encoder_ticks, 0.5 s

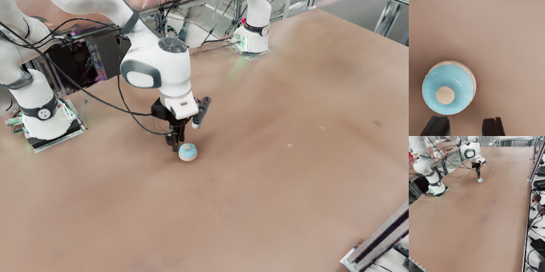R joints 21 14 18 -134 -9 146 9, 394 323 77, -1 -2 -100, 61 -80 1, 27. Camera 964 18 796, -55 40 -73, 59 81 0
2283,2208,2254,522,1951,3709,2151,27

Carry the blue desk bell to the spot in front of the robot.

2309,2274,2252,574,1922,3722,2172,62
